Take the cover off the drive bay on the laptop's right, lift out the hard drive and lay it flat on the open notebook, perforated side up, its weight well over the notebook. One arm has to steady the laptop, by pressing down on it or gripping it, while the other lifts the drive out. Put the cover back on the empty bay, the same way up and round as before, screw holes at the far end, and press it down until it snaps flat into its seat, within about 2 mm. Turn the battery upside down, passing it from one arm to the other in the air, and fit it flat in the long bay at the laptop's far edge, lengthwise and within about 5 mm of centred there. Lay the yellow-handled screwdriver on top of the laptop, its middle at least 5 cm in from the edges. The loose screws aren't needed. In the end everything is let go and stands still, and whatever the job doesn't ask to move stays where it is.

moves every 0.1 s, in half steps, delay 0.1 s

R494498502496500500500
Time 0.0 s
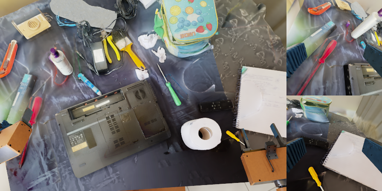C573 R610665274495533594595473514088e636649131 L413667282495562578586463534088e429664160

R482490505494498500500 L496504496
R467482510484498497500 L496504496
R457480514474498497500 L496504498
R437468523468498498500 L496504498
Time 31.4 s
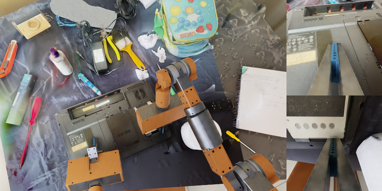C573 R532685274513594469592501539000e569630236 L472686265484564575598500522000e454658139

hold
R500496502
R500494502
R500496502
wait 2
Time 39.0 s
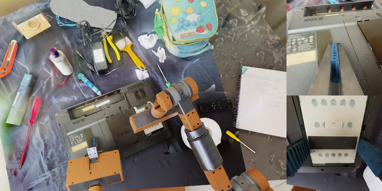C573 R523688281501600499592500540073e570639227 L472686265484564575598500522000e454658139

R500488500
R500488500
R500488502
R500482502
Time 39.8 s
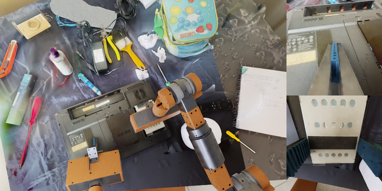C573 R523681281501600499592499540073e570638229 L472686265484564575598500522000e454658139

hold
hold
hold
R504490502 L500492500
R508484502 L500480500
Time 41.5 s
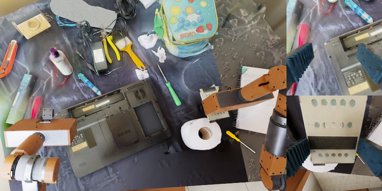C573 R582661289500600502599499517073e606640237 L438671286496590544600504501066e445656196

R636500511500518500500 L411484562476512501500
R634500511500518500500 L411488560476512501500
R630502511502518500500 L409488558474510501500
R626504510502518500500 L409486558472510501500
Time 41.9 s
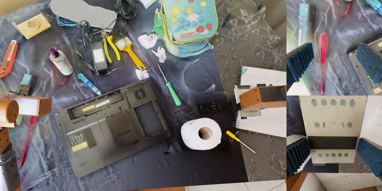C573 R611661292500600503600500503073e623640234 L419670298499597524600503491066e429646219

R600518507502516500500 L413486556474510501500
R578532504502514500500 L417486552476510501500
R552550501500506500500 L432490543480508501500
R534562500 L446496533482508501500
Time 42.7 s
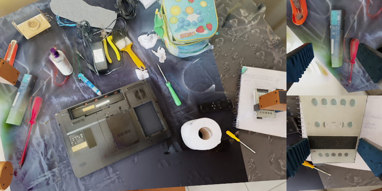C573 R631681293500600503600500494073e634645224 L398670311500600500598500481066e412625240

R500512498
R500504498
hold
hold
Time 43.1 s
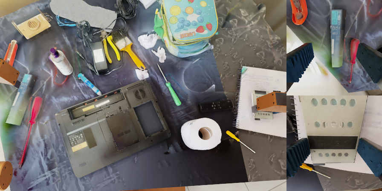C573 R631682293500600504600500494073e634646223 L398670311500600500598500481066e411625240

R500504500
R500506502
R500508502
R500506500
R500506498
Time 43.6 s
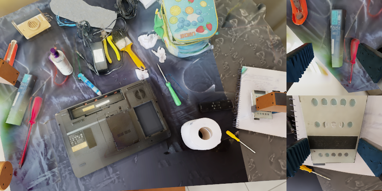C573 R631683293500600504600500494073e634646222 L398670311500600500598500481066e411625240

R500508500
R500508500
R500506500
R500506500
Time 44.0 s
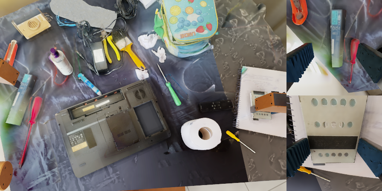C573 R631684293500600504600500494073e634646222 L398670311500600500598500481066e411625240

R500508500
R500506500
R500506500
R500508500
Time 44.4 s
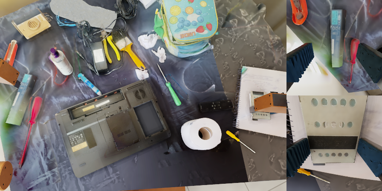C573 R631686293500600504600500494073e634647221 L398670311500600500598500481066e411625240

R500506500
R500504500
R500506500
R500500500
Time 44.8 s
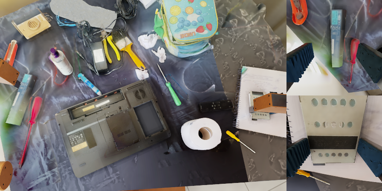C573 R631686294500600504600500494073e633647221 L398670311500600500598500481066e411625240

R500500500
hold
R500500500
R500498498
R498496498
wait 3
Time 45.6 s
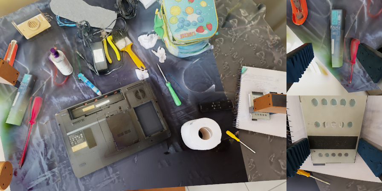C573 R631686293500600504600500494073e633647221 L398670311500600500598500481066e411625240

R500500500500500500516
R500500500500500500516
R500500500500500500508
hold
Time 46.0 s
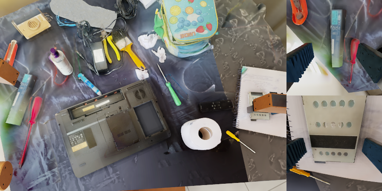C573 R631686293500600504600500494088e633647221 L398670311500600500598500481066e411625240

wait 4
R500490500
R500478500
R500452502
R500432502
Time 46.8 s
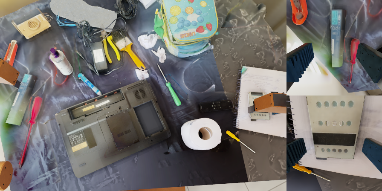C573 R630681293500600503600500494088e633645223 L398670311500600500598500481066e411625240

R488422501
R474418499
R444440497
R418464494
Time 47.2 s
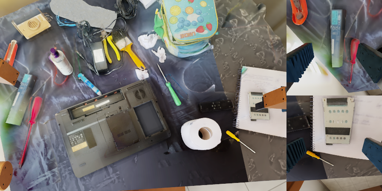C573 R624665292500600504600500494088e630642230 L398670311500600500598500481066e411625240

R389486486
R369500483
R357504481
R353504481
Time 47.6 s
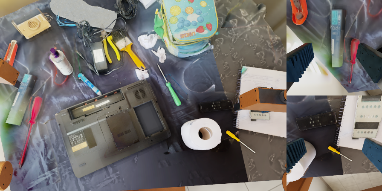C573 R601664289501600504600500494088e616643232 L398670311500600500598500481066e411625240

R353504481
R353504481
R351504481
R353504479
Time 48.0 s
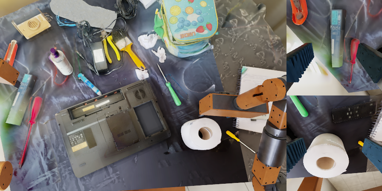C573 R566666285501600504600500494088e592643230 L398670311500600500598500481066e411625240

R353504477
R353504477
R353506479
R353508479
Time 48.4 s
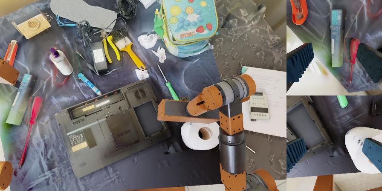C573 R535667280501600504600500494088e572639227 L398670311500600500598500481066e411625240

R371512480498486500500
R387518480496474500500
R403526483496464500500
R415532486496454500500
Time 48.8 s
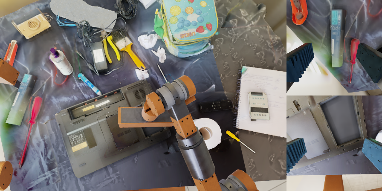C573 R509672277500600502599500511088e558632225 L398670311500600500598500481066e411625240

R432532489496458498500
R448530491496464498500
R466536494498478500500
R482540497498492500500
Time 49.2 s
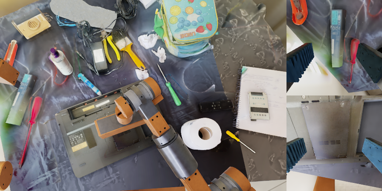C573 R498678275500600500593500535088e553628226 L398670311500600500598500481066e411625240

R492534498e508502506
R500526498e512504507
R504514502
R500504500
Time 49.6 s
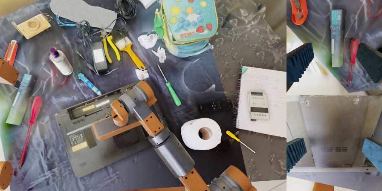C573 R496685275500600499592500538088e554628226 L398670311500600500598500481066e411625240

hold
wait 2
R502504498
R502506496500498500500
R500504496
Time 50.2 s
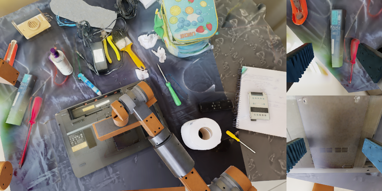C573 R496686274500600499592500538088e554629226 L398670311500600500598500481066e411625240

R500504500
R500506500
R500506498
R502506500
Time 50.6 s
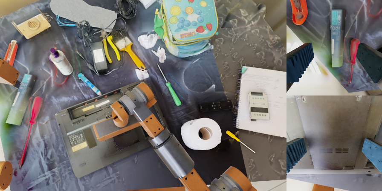C573 R496686274500600499592500539088e554629226 L398670311500600500598500481066e411625240

R500506500e509500510
R500508500e509500510
R504506504
R500500500
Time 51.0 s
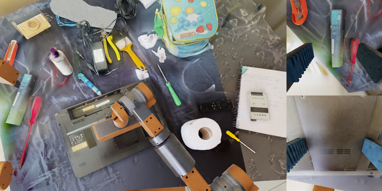C573 R496687274500600499592501538088e555629227 L398670311500600500598500481066e411625240

R500500500
R500500500
R500498498
R502496498
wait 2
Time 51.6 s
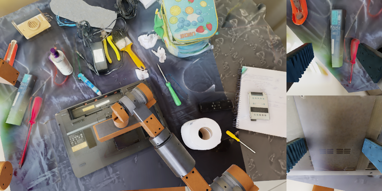C573 R496687274500600499592501539088e555629227 L398670311500600500598500481066e411625240

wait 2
R500496500
R500494500
R500496500
hold
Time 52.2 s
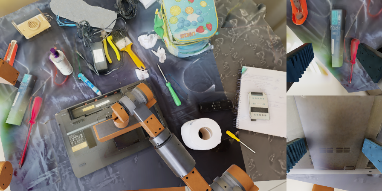C573 R496687274500600499592500539088e555629227 L398670311500600500598500481066e411625240

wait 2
R500502502
R500506504
R500506502
R502506500
R502506500
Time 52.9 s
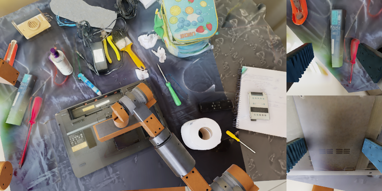C573 R496687274500600499592500539088e555629227 L398670311500600500598500481066e411625240

R500506502
R500506500
R500506500
R500500500
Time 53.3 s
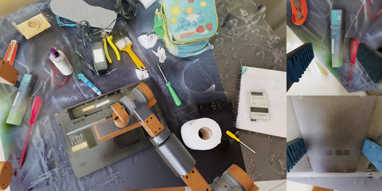C573 R496688274500600499592500538088e555629227 L398670311500600500598500481066e411625240

R500500500
hold
R500500500
R500498500
R502496500
R502498500
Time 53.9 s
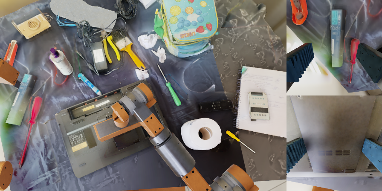C573 R497688274500600499592500539088e556630227 L398670311500600500598500481066e411625240

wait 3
R500502500
R500504500
hold
hold
R500502500500502500494
R500502500500502500494
hold
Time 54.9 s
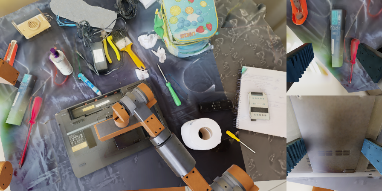C573 R497688275500600499593500538085e556630227 L398670311500600500598500481066e411625240

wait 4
R500496498
R498492498
R498490500
R500488500
R500488500
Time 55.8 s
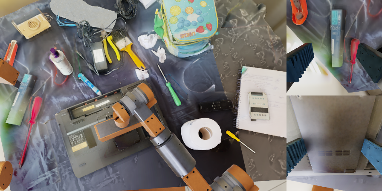C573 R497687274501600499592500538085e556629227 L398670311500600500598500481066e411625240

R500490502
R498494502e507496510
Re508498508
hold
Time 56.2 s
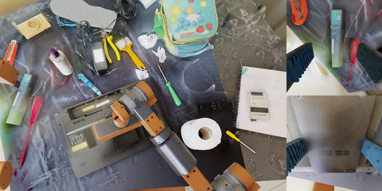C573 R496685274500600499592501539085e556629228 L398670311500600500598500481066e411625240

hold
hold
R508500502
R516500507
R531500516
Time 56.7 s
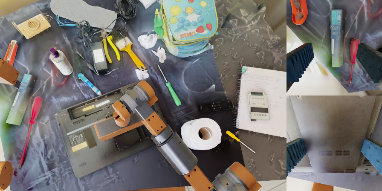C573 R498685275500600499593500538085e558630229 L398670311500600500598500481066e411625240

R545498520
R559498527
R565498531
R565498529
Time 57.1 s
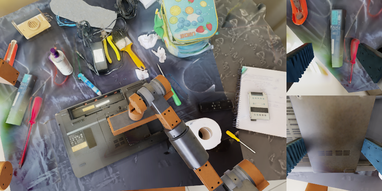C573 R510684281500600499592500538085e565632232 L398670311500600500598500481066e411625240

R563498527500498500500
R547502522
R531506516
R516510507
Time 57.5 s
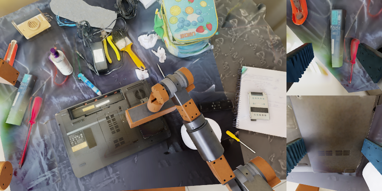C573 R520684285500600499592500539085e572634234 L398670311500600500598500481066e411625240

R506514502
R502508500
hold
hold
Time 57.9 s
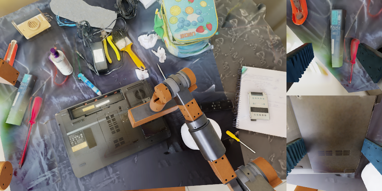C573 R521686285500600499592500539085e573635234 L398670311500600500598500481066e411625240

hold
R500504500
R498508500
R498506500
R500506500502500498500
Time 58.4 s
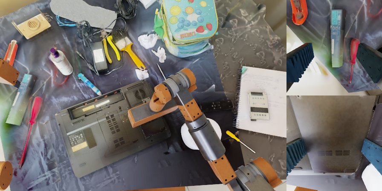C573 R521687286500600499592501539085e573635233 L398670311500600500598500481066e411625240

R500506500
R500506498
R500506498
R500506500
